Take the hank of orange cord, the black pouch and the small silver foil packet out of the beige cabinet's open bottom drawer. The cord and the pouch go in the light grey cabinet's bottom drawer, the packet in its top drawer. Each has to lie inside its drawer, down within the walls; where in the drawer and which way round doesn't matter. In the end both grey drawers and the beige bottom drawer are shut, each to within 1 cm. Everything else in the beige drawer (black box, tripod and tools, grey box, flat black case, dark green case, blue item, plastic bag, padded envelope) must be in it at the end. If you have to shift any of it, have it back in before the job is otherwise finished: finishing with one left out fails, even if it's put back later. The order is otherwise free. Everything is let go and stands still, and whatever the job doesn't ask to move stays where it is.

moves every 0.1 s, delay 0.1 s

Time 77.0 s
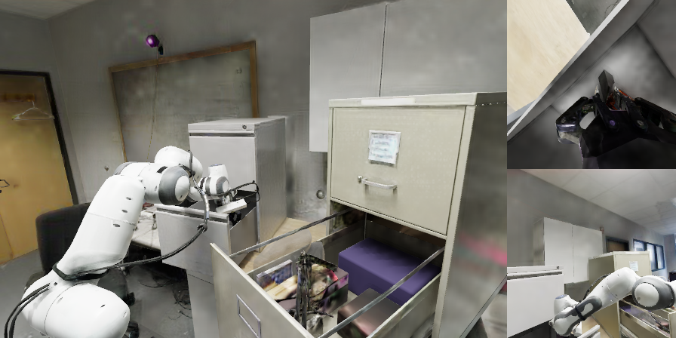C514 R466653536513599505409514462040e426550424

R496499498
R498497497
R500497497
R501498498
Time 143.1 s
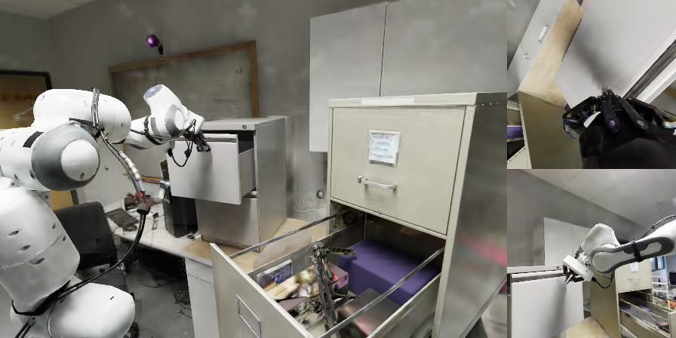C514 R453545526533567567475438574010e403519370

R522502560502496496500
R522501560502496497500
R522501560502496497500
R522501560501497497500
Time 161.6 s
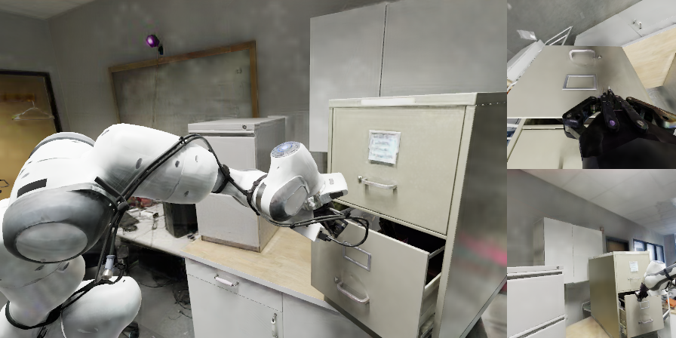C514 R556597425546582534443499582010e428527343

R518494508499504497500
R522492511500504497500
R527488515502504496500
R530484518503504495500
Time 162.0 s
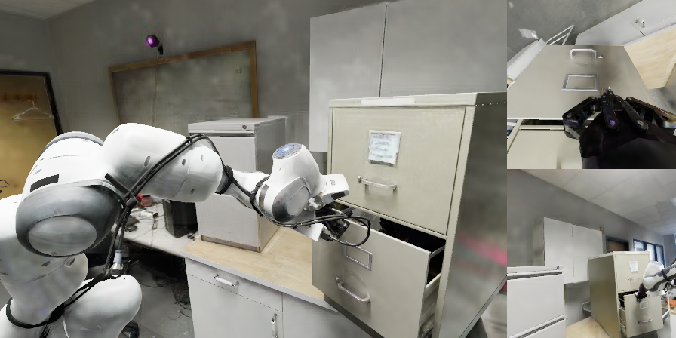C514 R559599427547582532443501582010e431527346

R531482520504503494500
R532481520504503494500
R532479521505503494500
R532479521504503495500
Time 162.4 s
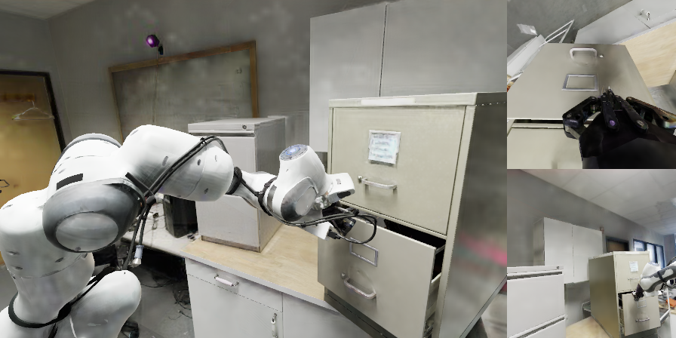C514 R566599431550580533443502582010e436528351

R533479521504503495500
R531479520505502496500
R529479518505502496500
R527479517506502497500
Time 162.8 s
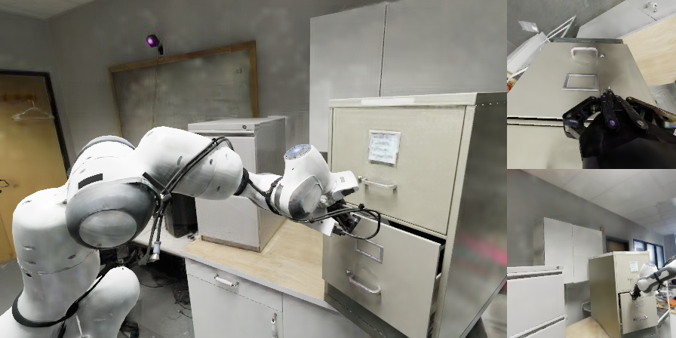C514 R571599434552579532444504583010e440530353

R526480517505501498500
R526480516505501498500
R525481516505501498500
R524481515505502499500
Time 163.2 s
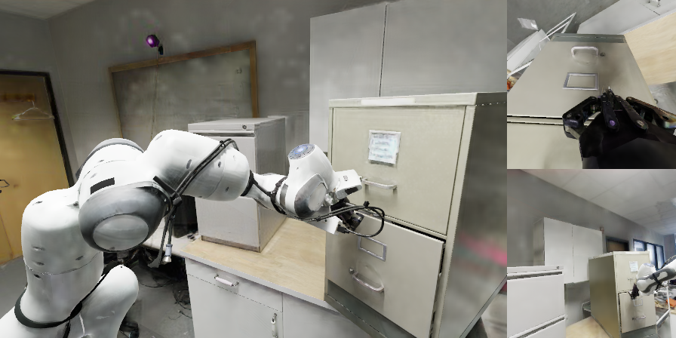C514 R574599436553579532444504583010e443531354

R522481514505502499500
R521481513505502499500
R520481513505501499500
R520482513504501499500
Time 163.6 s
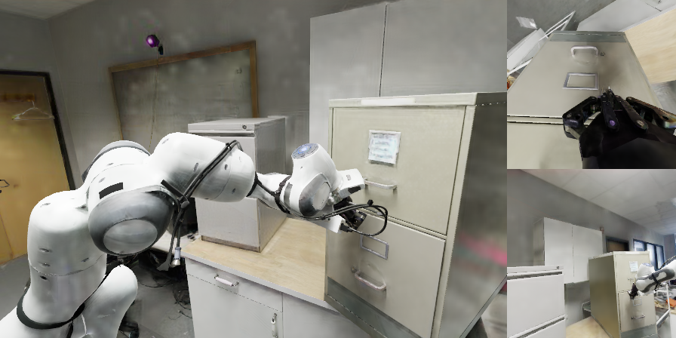C514 R576599437552579532444503583010e445533354

R520482513504501498500
R520482513504502498500
R520482513505502498500
R519482511505502499500
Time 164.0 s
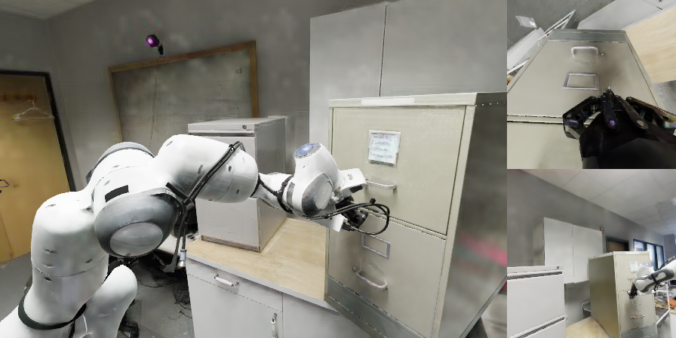C514 R577599438553579532444504583010e446534354

R518482510505501499500
R507477499504501499500
R497472488504501499500
R488467479504501499500
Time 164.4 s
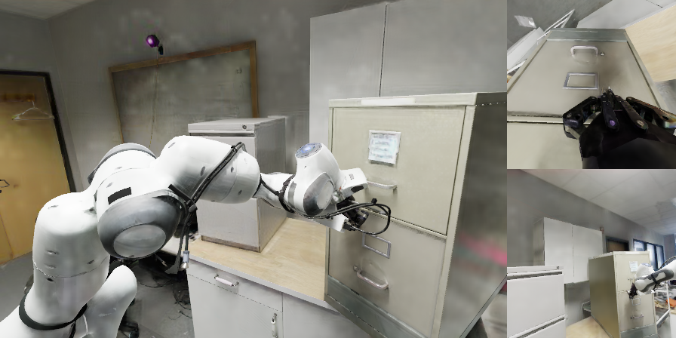C514 R578596438553578533444502583010e445533353

R478470470503501499500
R469474468501501500519
R465476470499502500519
R464475474498502500538
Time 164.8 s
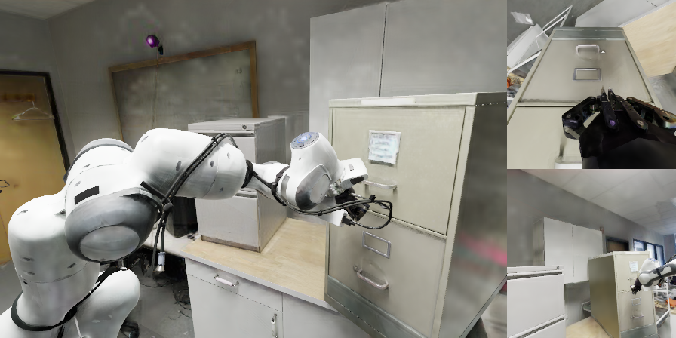C514 R572586430554575537444499583022e437530348

R464476476497502501530
R465477476497502502540
R465477476498501503533
R468479478499501503540
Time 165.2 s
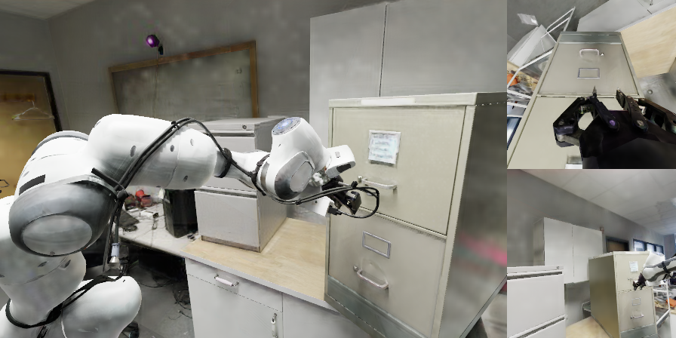C514 R562575423556575535445503583061e425526343

R470479481500501503531
R477487487500500503522
R483494492501501503514
R488500496501501503505
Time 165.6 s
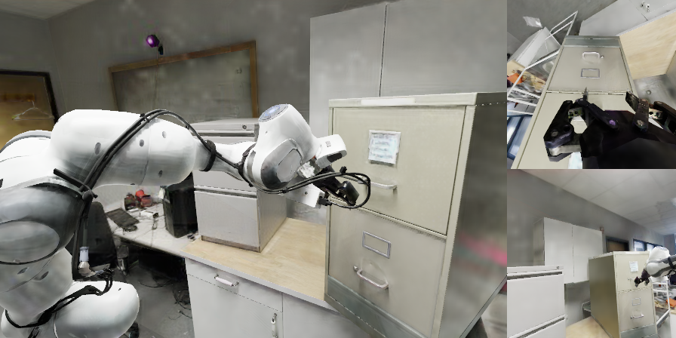C514 R557570420556575535444503583088e420525339

R491503497500501503500
R493503498500502503500
R494502498500502503500
R495501498500502503500
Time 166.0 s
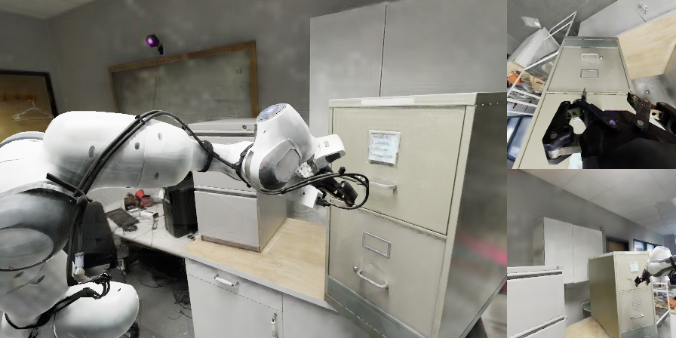C514 R556571420555576535445502583088e419526338

R497501498
R498500499
R500500499
hold
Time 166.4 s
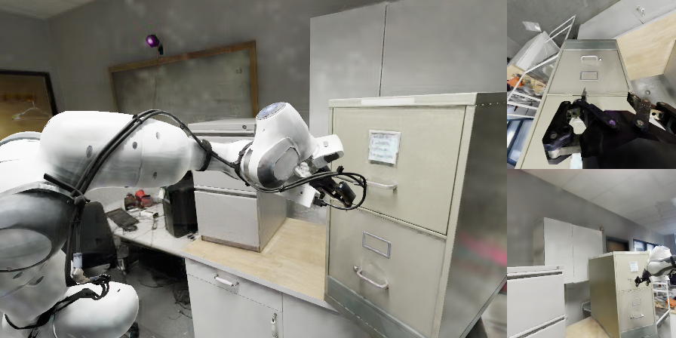C514 R555571419554577535445501584088e419526337

hold
hold
hold
hold
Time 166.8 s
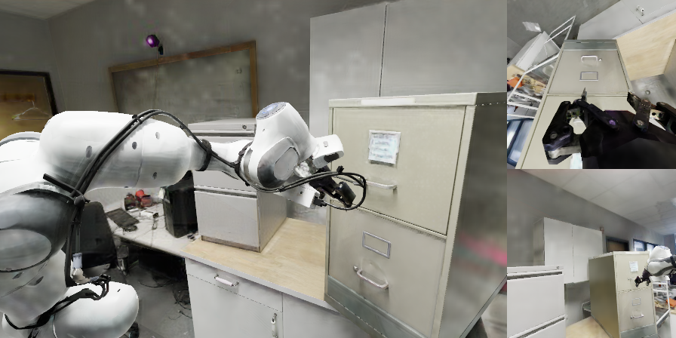C514 R555571419554577535445501584088e419526337

hold
hold
hold
hold
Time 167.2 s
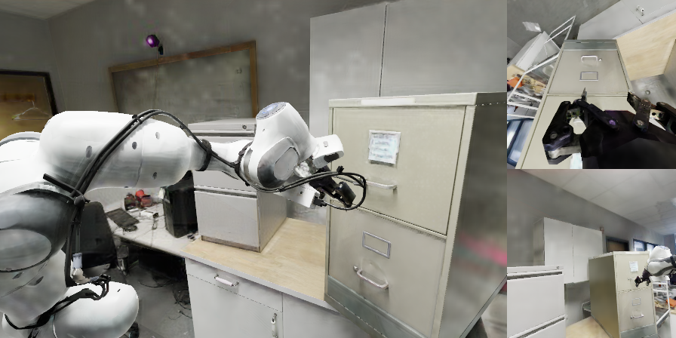C514 R555571419554577535445501584088e419526337

hold
hold
hold
hold
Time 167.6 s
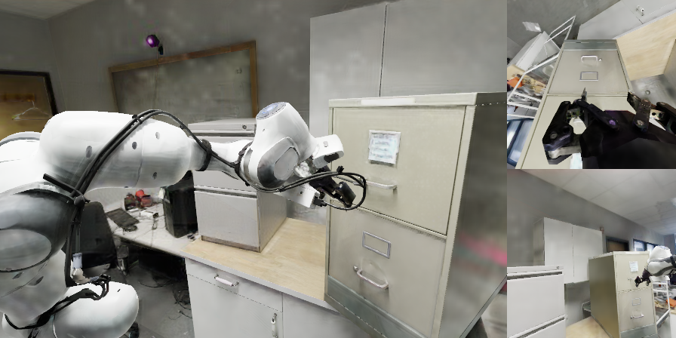C514 R555571419554577535445501584088e419526337

done
